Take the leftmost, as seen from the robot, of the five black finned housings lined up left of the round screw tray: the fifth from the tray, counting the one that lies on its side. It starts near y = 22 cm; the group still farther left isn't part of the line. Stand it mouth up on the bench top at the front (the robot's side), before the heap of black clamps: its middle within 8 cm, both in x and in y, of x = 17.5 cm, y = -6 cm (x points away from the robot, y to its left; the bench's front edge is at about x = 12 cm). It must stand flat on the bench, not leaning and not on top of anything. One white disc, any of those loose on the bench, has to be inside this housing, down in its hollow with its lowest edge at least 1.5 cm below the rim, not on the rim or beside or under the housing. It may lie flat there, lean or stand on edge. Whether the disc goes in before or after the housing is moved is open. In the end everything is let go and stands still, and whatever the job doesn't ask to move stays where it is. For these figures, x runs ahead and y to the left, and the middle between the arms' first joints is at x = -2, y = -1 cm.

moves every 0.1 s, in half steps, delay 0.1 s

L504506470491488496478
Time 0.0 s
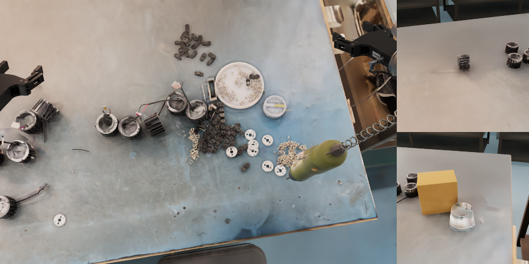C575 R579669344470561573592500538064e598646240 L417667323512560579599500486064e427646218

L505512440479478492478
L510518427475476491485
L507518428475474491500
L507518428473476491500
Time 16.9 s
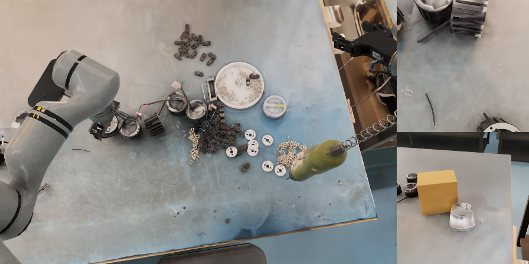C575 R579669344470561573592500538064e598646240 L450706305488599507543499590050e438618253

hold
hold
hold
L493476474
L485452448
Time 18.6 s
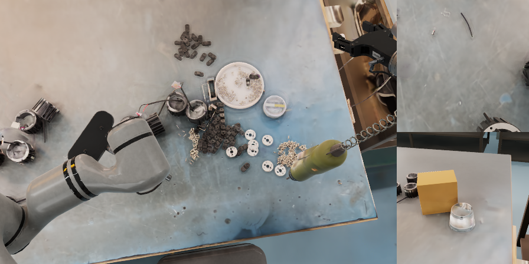C575 R579669344470561573592500538064e598646240 L474700277488599507552500585050e437626248

L570498474500512500490
L570498474502512500490
L568498474502510500490
L570498474500512500490
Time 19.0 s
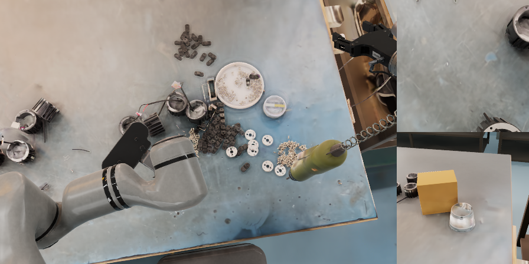C575 R579669344470561573592500538064e598646240 L488700271489599508558500582050e448627250

L570498474500512500490
L568498474500510500490
L564502475500510500490e553484510
L555506480502510500490e543478510
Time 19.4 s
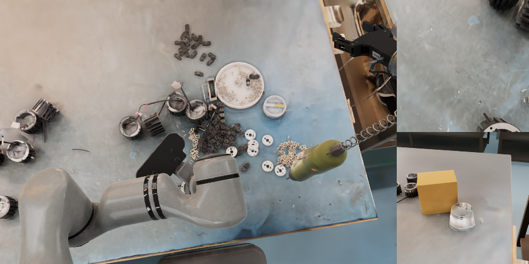C575 R579669344470561573592500538064e598646240 L503700266489599508563500577050e460627252

L545504486502510500490
L537504489500506500490
L528502489500504500490
L520500492e513480508
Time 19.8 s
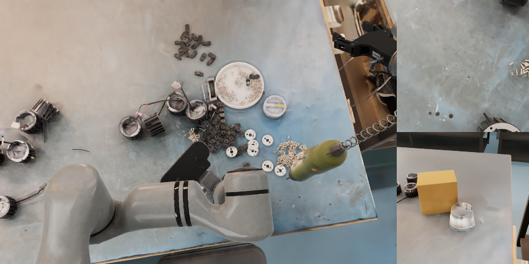C575 R579669344470561573592500538064e598646240 L510701263489599509567501574050e467624253

L513506496e504478511
L504510503
L504512501
L504514499
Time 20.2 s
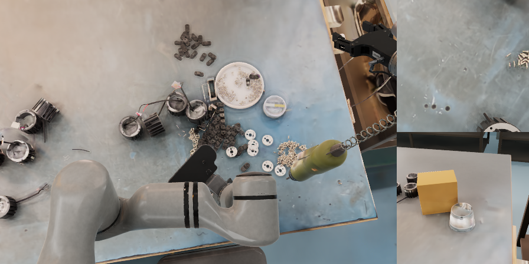C575 R579669344470561573592500538064e598646240 L511703263489599510567500574050e468622253

L504514499e501486506
L504514499e500482508
L504504503
L502504502
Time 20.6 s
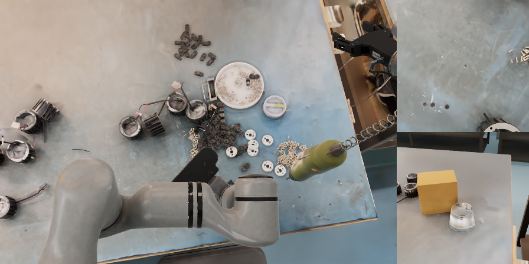C575 R579669344470561573592500538064e598646240 L512705262489599509567501574050e469621254

L502502500
L502502500
L502502500
L502502500
L502502500
L502502500
L502502500
L502502500
L502502500
L502502500
L502502500
L502502500500502498515
L502502500500502498515
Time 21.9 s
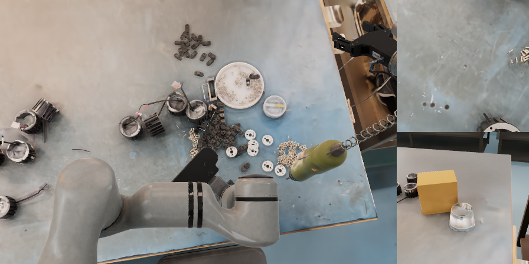C575 R579669344470561573592500538064e598646240 L512706262489599510567500574051e469620254

L502500502500500500512
hold
hold
hold
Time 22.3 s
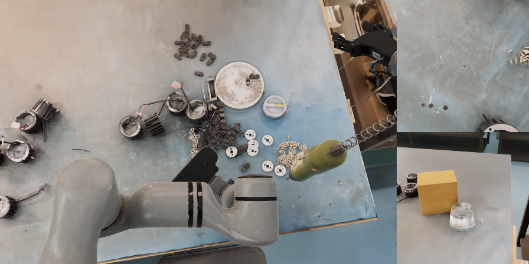C575 R579669344470561573592500538064e598646240 L512706262489599510567500574064e469620254

hold
L500454498
L500410498
L487394514
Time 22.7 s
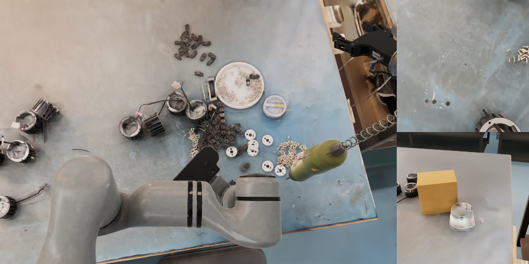C575 R579669344470561573592500538064e598646240 L513697261490599509567500574064e468616256

L474396522
L455402532
L444408538
L462448528
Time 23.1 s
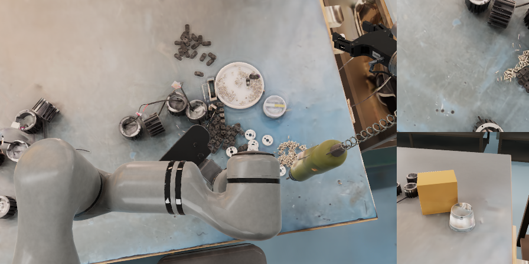C575 R579669344470561573592500538064e598646240 L505677266490599509568500573064e464607259

L486484510
hold
hold
hold
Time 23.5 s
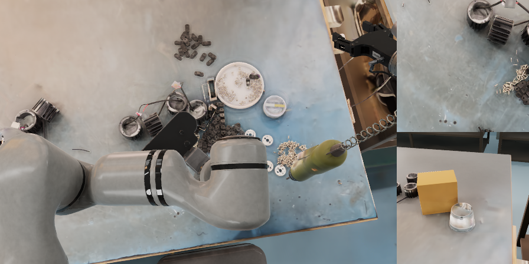C575 R579669344470561573592500538064e598646240 L503675268489599510568500574064e461604260

hold
hold
hold
hold
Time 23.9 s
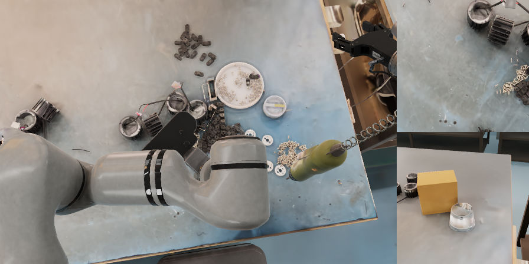C575 R579669344470561573592500538064e598646240 L503675268489599510567500574064e461604260

hold
hold
hold
hold
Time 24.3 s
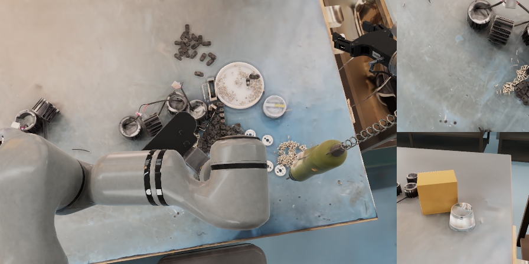C575 R579669344470561573592500538064e598646240 L503675268489599510567500574064e461604260

hold
hold
hold
hold
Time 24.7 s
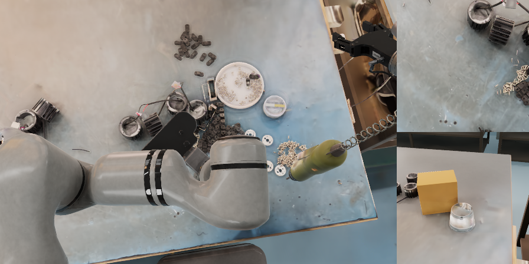C575 R579669344470561573592500538064e598646240 L503675268489599510567500574064e461604260

done
